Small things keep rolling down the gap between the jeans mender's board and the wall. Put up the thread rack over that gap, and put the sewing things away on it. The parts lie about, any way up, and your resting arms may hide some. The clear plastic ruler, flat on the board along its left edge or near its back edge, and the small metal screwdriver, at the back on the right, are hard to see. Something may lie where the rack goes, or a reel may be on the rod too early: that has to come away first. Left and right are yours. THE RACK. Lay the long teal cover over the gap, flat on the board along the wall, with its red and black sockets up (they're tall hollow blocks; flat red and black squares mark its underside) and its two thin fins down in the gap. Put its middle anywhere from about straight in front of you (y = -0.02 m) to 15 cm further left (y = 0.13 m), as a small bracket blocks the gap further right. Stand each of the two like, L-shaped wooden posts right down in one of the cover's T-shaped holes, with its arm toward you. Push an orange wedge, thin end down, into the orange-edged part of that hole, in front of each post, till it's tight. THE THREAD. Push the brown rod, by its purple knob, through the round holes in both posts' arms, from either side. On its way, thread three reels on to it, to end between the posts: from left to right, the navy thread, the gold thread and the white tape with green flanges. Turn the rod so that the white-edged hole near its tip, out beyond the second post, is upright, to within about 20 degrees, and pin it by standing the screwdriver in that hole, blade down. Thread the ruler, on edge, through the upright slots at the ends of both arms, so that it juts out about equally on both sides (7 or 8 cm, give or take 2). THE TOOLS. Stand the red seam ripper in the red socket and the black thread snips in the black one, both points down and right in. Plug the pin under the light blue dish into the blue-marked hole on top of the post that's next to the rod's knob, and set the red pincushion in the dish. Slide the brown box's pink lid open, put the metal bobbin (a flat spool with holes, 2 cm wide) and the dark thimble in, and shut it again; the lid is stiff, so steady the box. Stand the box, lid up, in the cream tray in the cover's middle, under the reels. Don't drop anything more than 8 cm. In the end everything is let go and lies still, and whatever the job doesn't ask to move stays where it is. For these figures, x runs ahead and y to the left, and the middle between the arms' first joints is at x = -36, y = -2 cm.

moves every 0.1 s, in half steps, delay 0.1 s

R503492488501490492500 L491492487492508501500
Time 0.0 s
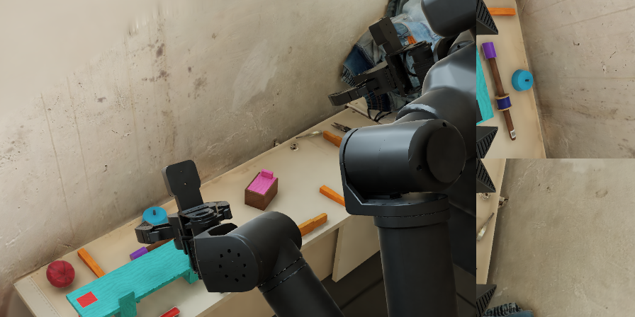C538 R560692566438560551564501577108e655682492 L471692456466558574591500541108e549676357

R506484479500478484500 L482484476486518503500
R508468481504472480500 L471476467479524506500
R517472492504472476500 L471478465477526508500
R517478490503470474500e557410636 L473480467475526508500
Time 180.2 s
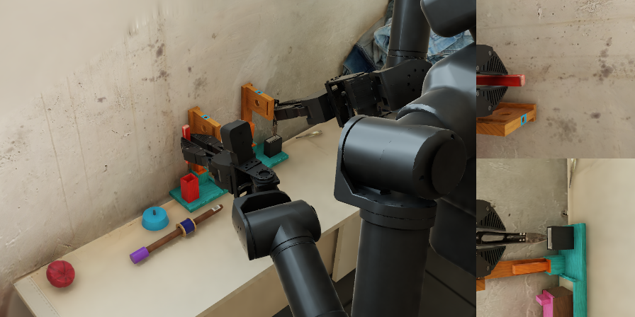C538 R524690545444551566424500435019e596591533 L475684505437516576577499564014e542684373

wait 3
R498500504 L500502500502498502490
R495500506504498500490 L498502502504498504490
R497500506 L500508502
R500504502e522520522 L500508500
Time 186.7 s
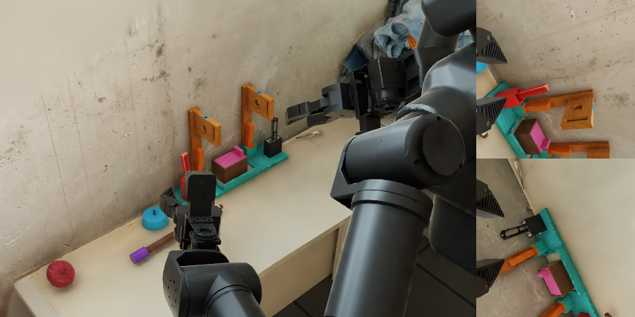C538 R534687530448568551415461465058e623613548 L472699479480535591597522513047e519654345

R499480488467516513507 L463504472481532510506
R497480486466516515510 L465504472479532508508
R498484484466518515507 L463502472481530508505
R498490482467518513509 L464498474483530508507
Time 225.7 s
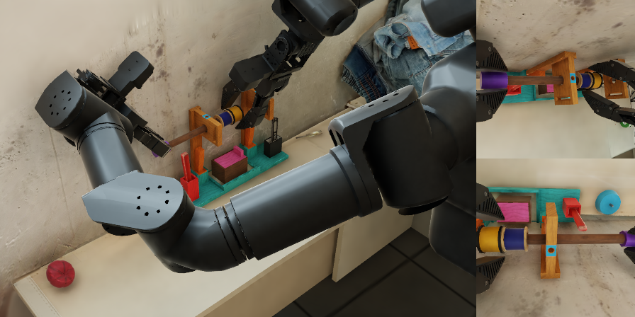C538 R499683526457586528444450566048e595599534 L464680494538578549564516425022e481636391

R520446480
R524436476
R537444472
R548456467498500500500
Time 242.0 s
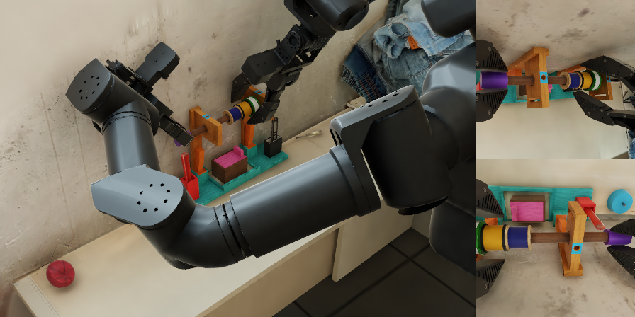C538 R504683532456585528444450566055e601597538 L475680504538578550564517425023e481638394

hold
hold
hold
L507498507
L515498514
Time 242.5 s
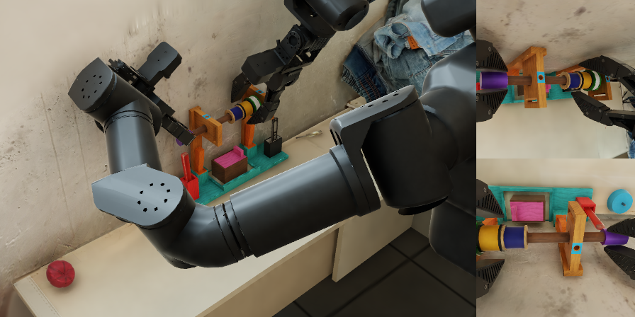C538 R504683532456585528444450566055e601597538 L475680504538578550565516425023e481638395

L519498516
L515498514
L513498511
L507500507
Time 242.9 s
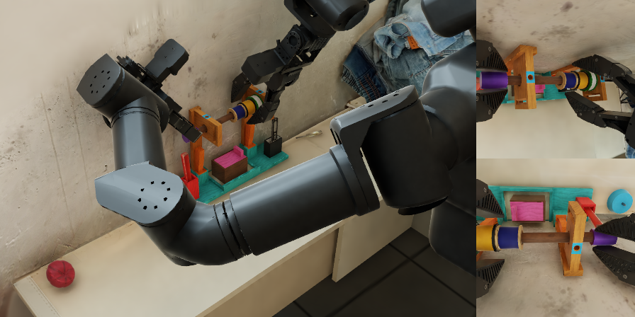C538 R504683532456585528444450566055e601597538 L479680507538578550564516425023e481638396

L507500507
L509498509
L511498509
L507498507
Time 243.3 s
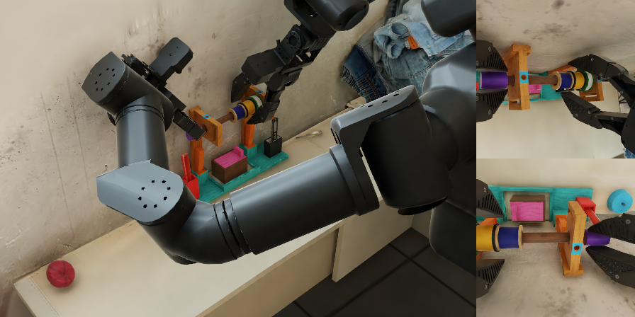C538 R504683532456585528444450566055e601597538 L480680509538578550564517425023e481639397

L504500504
hold
L500498500500500502514
L500498500500500502514
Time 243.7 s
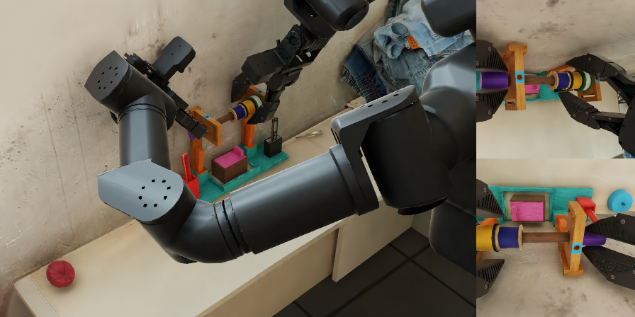C538 R504683532456585528444450566055e601597538 L481680509538578550564517425023e481639398

L500500500500500500512
L496502500500500500505
hold
hold
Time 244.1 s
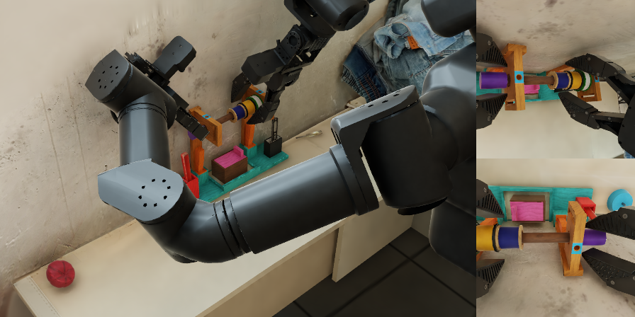C538 R504683532456585528444450566055e601597538 L481680509538578550564517425035e481639397

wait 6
R507484493 L495492491
R512468485 L487484485
R517446476 L476472476
R521434474 L473464471
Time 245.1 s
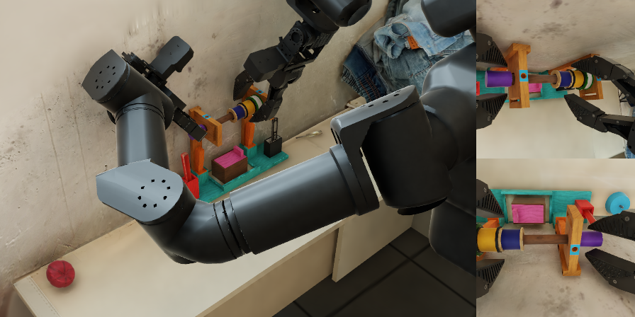C538 R507678529457586528444450566055e602595538 L479678506538578549564516425035e481638396

R512454483 L480476482
R520460500 L485484488
R541458508498502500500 L487484487
R549466529494502499500 L487486491
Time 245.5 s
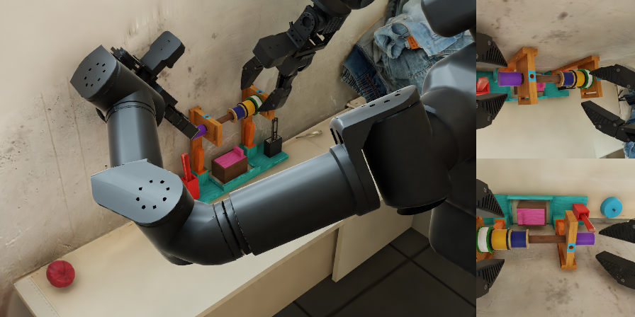C538 R512670528457586527444451567055e607590540 L476674503538578549564517425035e480636394

R550484545492504499500e570476525 L494492497
R553498558492506499500e574484524
R535498536
R535498536494504499500
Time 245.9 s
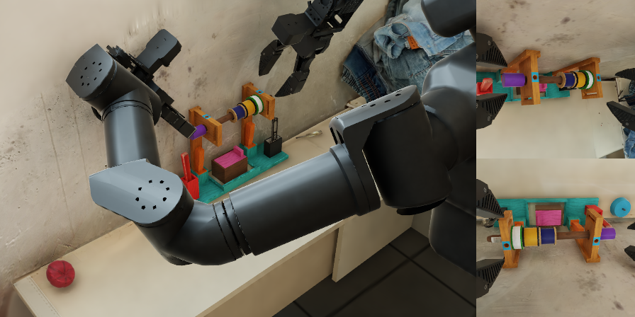C538 R521668536458588524446455571055e620587544 L475673503538578550564517425035e480635393

R544500541488502497500
R555498558488506497500
R533498535494504499500
R533498533494504499500
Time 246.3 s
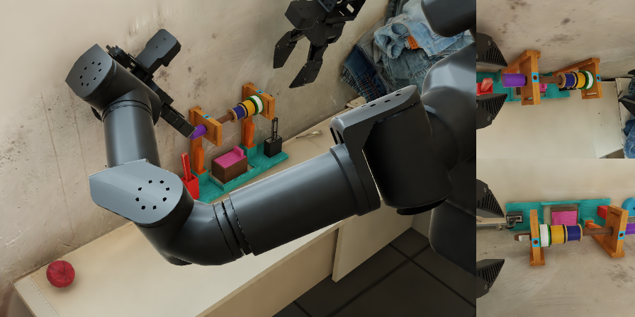C538 R529668544460590518447461575055e631587546 L475673502538578550564517425035e480635393

R544500541488504497500
R555498558486508497500
R532498537492506499500e542514506
R532500539492506499500e540518506
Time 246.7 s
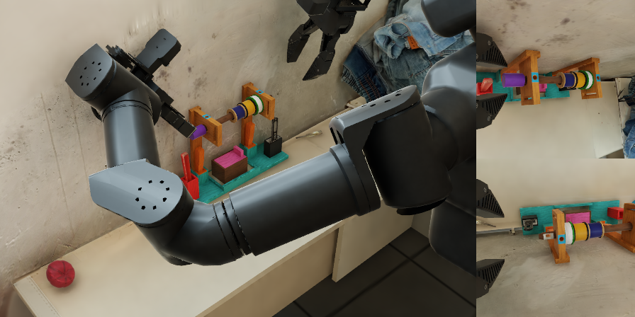C538 R537667552462592513448468579055e641589548 L475673502538578550564517425035e480635393

R542506540486504499500
R553508556486508499500
R534504538492506497500
R527520531492506497505
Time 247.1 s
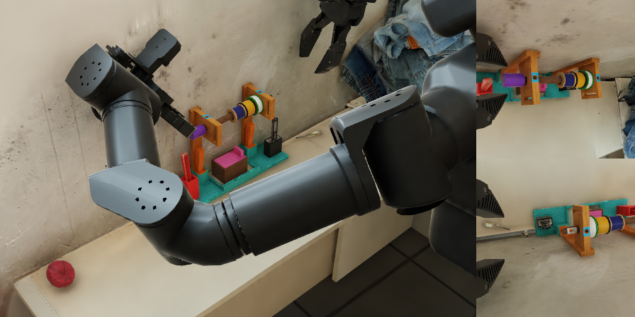C538 R545669560464593506450476583055e648592548 L475673502538578550564517425035e480635393

R529540531488506499505
R542554540486508497500
R535564532484508496500
R526570525486506497500
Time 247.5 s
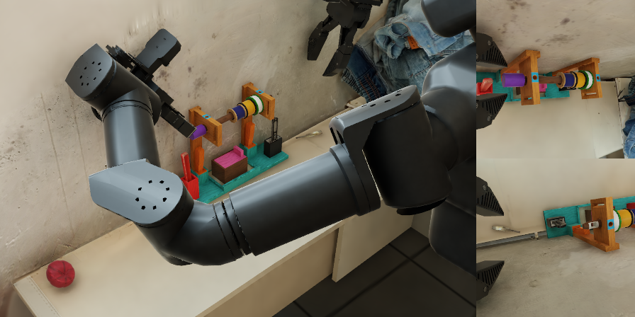C538 R550676565465594500452483586060e652595548 L475673502538578550564517425035e480635393

R524574521486506495500
R517546512490504497500
R513548509492504497500e500532504
R509560509490504497500e495540506
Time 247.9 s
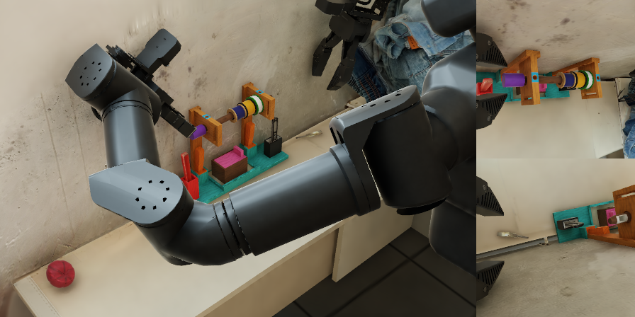C538 R553688569467594493455490589060e652601549 L475673502538578550564517425035e480635393

R515574510488506497500
R509548507492504499500
R504540502494502499500
R500542504
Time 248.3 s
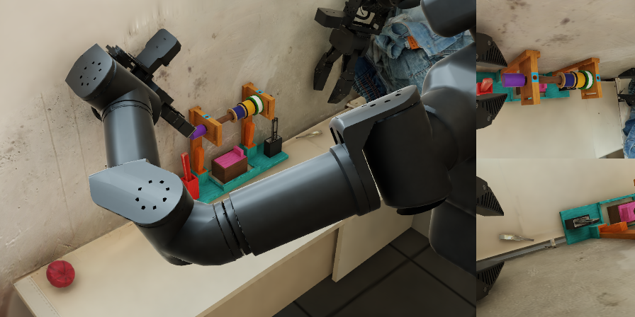C538 R555698570468594488457496590060e651606550 L475673502538578550564517425035e480635393

R504544502496502498500
R504536500
R502530500496502498500
R502520500
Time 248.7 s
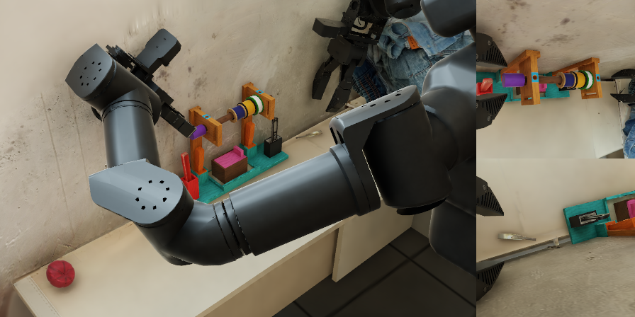C538 R555706571468594487458499591060e649609550 L475673502538578550564517425035e480635393

R502516500
R498514498
R498516498
R498516498
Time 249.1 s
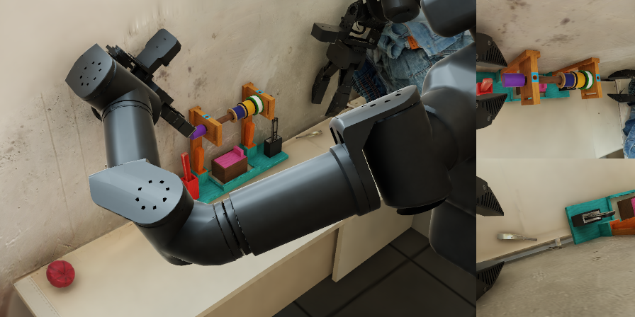C538 R555709571469594486458500591060e647611550 L475673502538578550564517425035e480635393

R498516498
R498514498
R500508498
R502504498
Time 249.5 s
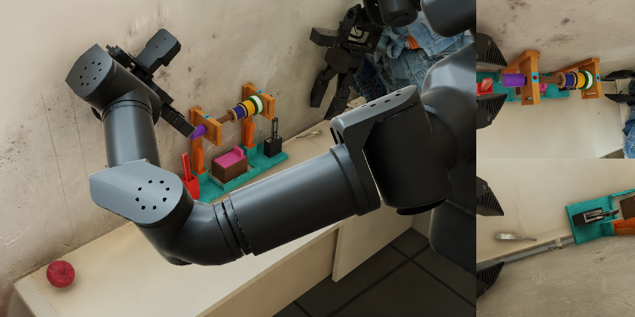C538 R554711571469594486458500591060e646612551 L475673502538578550564517425035e480635393

hold
hold
R498516496500504500483
R495530493500506500483
